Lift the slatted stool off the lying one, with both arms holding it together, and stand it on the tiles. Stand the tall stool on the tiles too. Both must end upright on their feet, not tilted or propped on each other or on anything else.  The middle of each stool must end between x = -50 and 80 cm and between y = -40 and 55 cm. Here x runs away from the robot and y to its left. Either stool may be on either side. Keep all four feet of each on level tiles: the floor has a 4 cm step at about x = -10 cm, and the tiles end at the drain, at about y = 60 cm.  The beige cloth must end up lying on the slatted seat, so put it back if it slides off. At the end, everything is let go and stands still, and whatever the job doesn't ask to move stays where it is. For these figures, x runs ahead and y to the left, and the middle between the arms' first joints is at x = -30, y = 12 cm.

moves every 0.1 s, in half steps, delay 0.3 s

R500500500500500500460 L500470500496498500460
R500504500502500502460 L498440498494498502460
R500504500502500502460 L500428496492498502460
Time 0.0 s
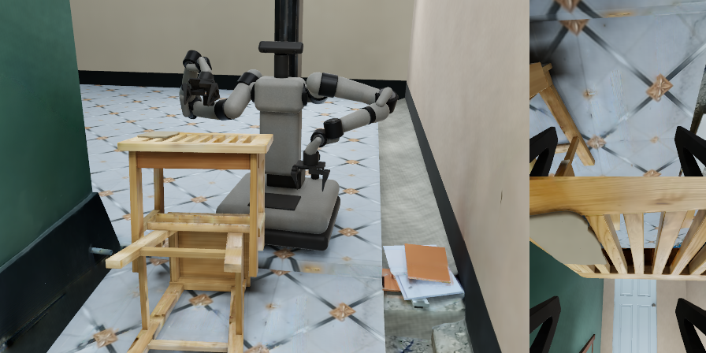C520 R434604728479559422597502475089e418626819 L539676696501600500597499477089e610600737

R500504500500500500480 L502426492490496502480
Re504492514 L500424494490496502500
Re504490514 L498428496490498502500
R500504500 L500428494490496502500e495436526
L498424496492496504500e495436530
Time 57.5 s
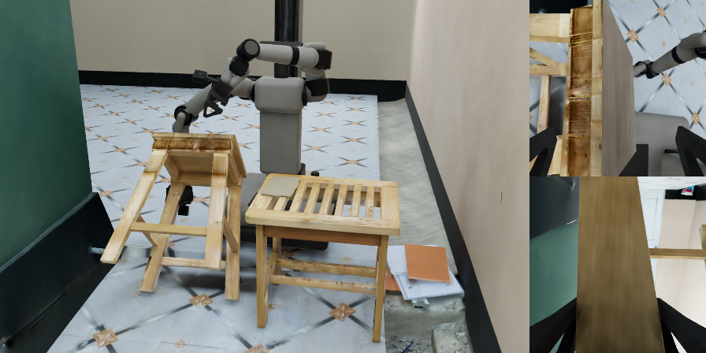C520 R404703729478513403598499478055e414624791 L448599700444572541514460590090e546561721

R491476458514498498490 L515542476496494490500
R493484466512498498490 L515544476496494490500
R495488466516496497490 L515542476496492490500
R491484458516498497490 L515542478496492490500
R495492472512500496490 L513532484496496492500
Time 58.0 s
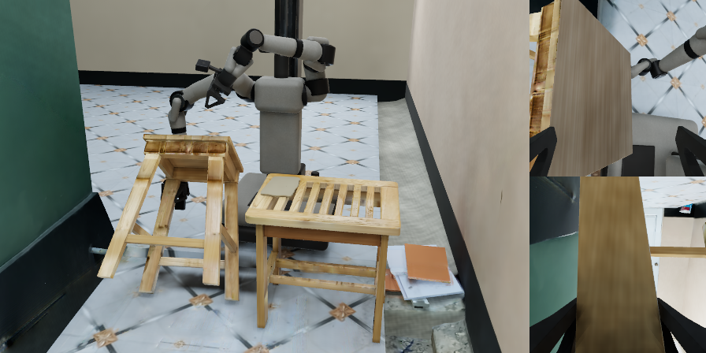C520 R402697720479524405598500478054e411611791 L449594699443573537513464592090e548558722

R495498478510500496490 L506520492
R497500480510500496490 L504508494
R497500480510500496490 L502504498
R497502482510500496490 L502504498
R496502486508500496490
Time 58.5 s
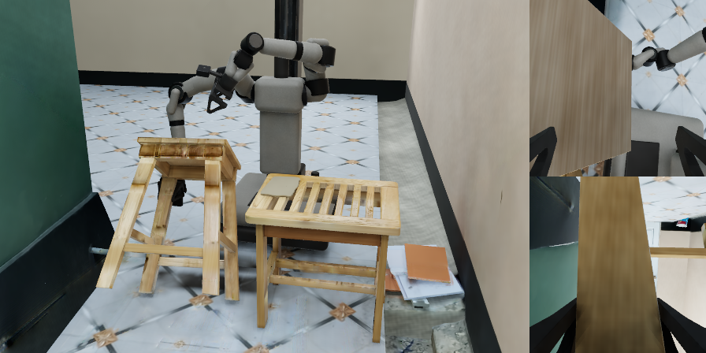C520 R401693714480531407598500479054e410604791 L450598697444576534510465593090e549559722

R496504488508500496490
R496506490506500496490
R496506488508500496490
R496504488508500496490
R496506490506502496490
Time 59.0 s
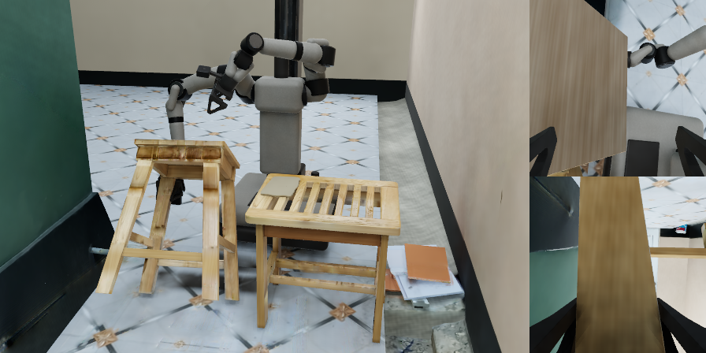C520 R400692711480535408598500479054e410601791 L451598697445576534510465593090e549559722

R498508496
R498510498
R498510498
R498510498
R498510498
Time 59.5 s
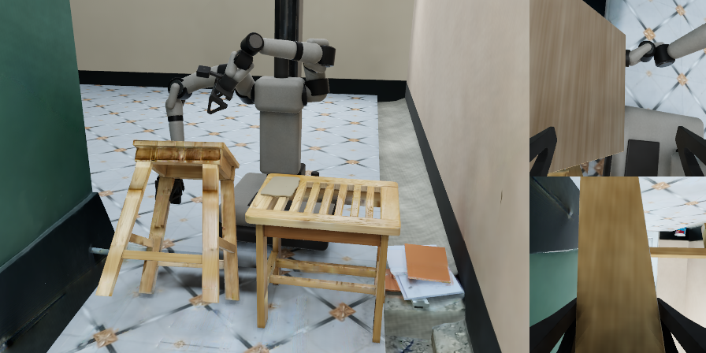C520 R400692709481536409598500479054e410600791 L451598697445576534510465593090e549559722

R500510498
R502510500
R502510502
R502510502
R502512504
R502512504
R497502476514500496490
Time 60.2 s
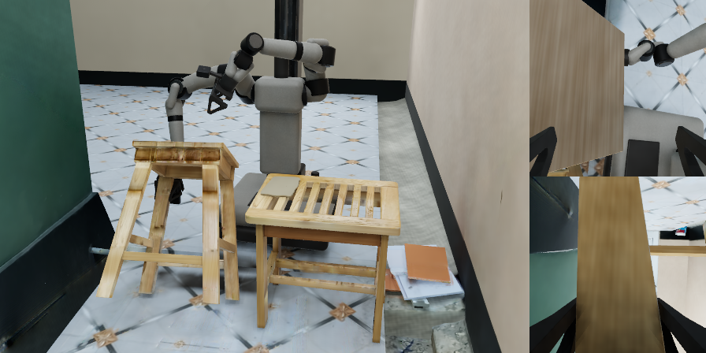C520 R400691709481536409598500479055e410599790 L451598697445576534510465593090e549559722

R490492450522500495490
R491494458518502497490
R491498464516502497490
R487502464522500497490
R486504452526502495490
R484504449524504495490
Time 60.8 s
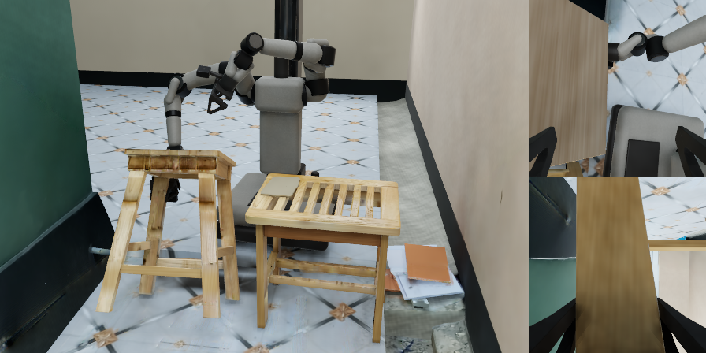C520 R398688698482545413598499480055e410596788 L451598697445576534510465593090e549559722

R483506455524502495490
R481508457524502495490
R481512463522504495490
R481514467520506495490
R481516475520506493490
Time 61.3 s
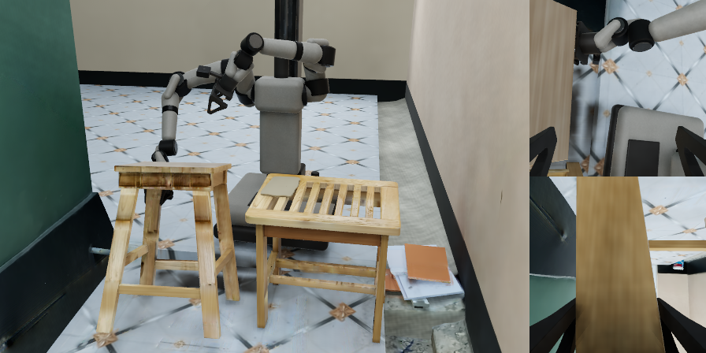C520 R396685680485562423598501481055e411595780 L451598697445576534510465593090e549559722

R479516477518506493490
R483518481516504493490
R482516487516504493490
R482518493516504495490
R482520499514506494490
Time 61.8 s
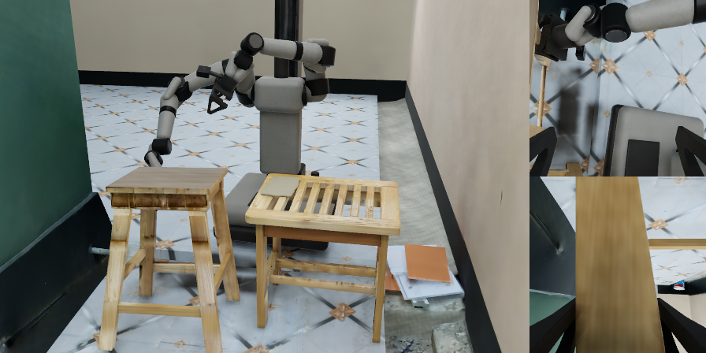C520 R395685669486570430598501481056e413597771 L451598697445576534510465593090e549559722

R484518509512506494490
R482516511510506494490
R482518513510506494490
R482518513510506494490
R479516517510506494490
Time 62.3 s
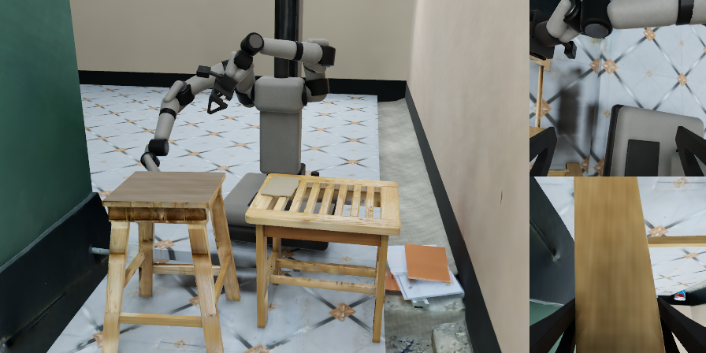C520 R394686664487574434598501481056e416600764 L451598697445576534510465593090e549559722

R481516517510506494490
R479514517510506494490
R481516515510506494490
R481516519508506494490
R483516523508506494490
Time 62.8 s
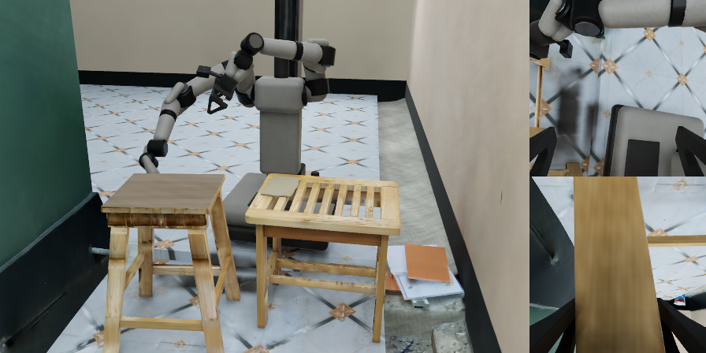C520 R394686661487576437598501481056e418601760 L451598697445576534510465593090e549559722

R479514527506506494490
R483512525506506494490
R479512527506506494490
R479512527506506496490
R479512527506506494490
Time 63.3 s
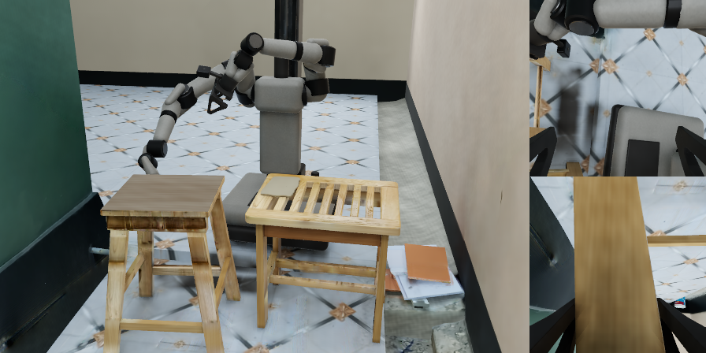C520 R394686660487577437598501482056e419602759 L451598697445576534510465593090e549559722

R479512527506506494490
R479512527506506494490
R479512525506508494490
R481512525506508494490
R481512519508508494490
R477514517510508494490
R482516511510506494490
R474514509508510496490
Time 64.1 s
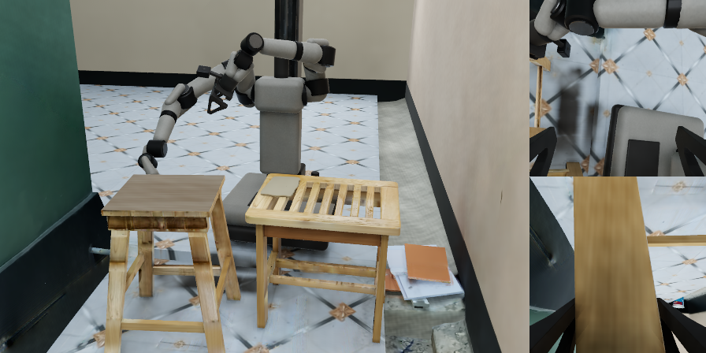C520 R394687660488577438598501482056e419602758 L451598697445576534510465593090e549559722

R478514509506510498524
R479518515506510500524
R477520519506510502521
R467514519506510506500
R463514521506510506500
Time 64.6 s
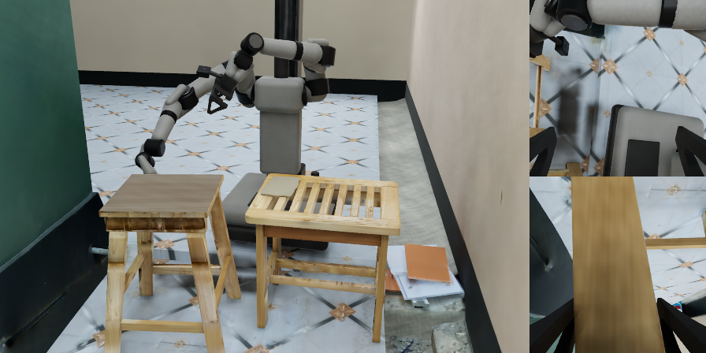C520 R395687659493580440599496484075e421602756 L451598697445576534510465593090e549559722

R465514521506510506500
R465512521506508506500
R471488539506508506500
R474464555506508506500
R476438569506508508500
R474422571504508508500
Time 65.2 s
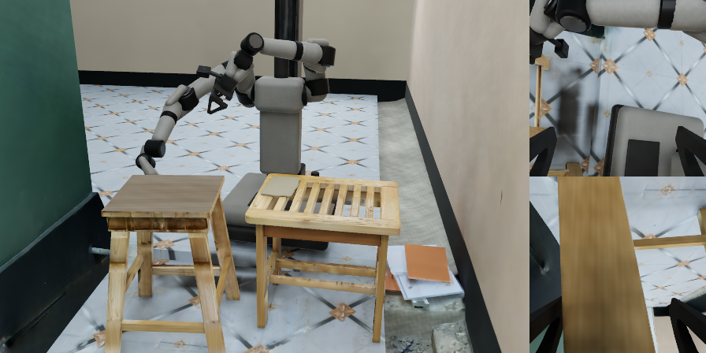C520 R396686659493580440598495482079e420600758 L451598697445576534510465593090e549559722

R472452551504506508500
R465488531504508508500
R471512519506506506500
R477518521506506504500
R479516519506506504500
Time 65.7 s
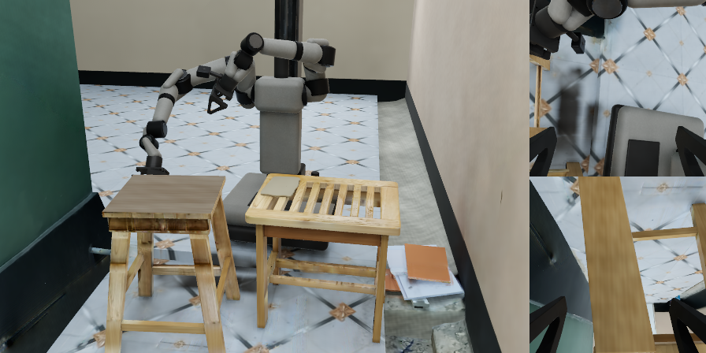C520 R396672668491579440598497482079e415589769 L451598697445576534510465593090e549559722

R479518521506504504500
R485514516
R490508510
R492502506
R492500504
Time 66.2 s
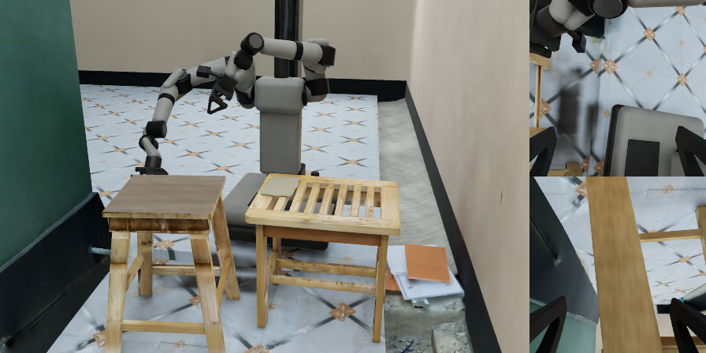C520 R396673670490580441598498481079e415589769 L451598697445576534510465593090e549559722

R494500502
hold
hold
hold
hold
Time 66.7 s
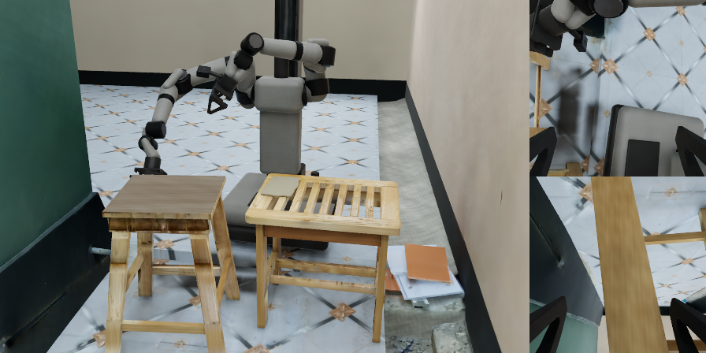C520 R394674670489580441598498480079e415590769 L451598697445576534510465593090e549559722

hold
hold
hold
hold
hold
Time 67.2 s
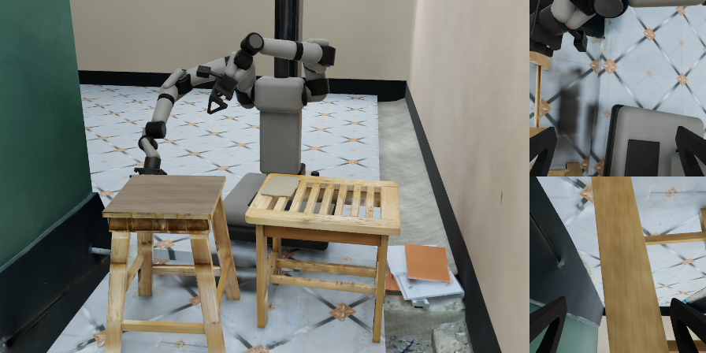C520 R394674670489580441598499480079e415590769 L451598697445576534510465593090e549559722

hold
hold
hold
hold
hold
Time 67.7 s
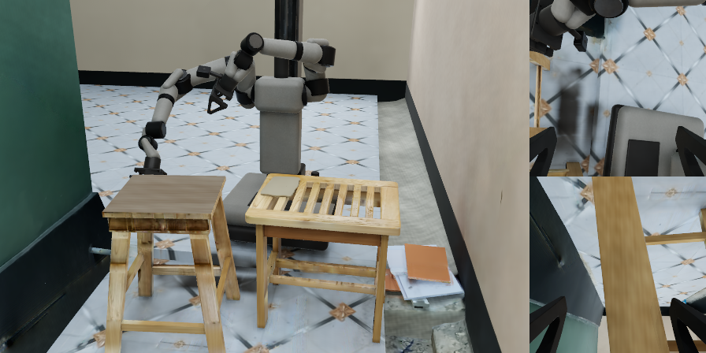C520 R394674670489580441598499480079e415590769 L451598697445576534510465593090e549559722

done
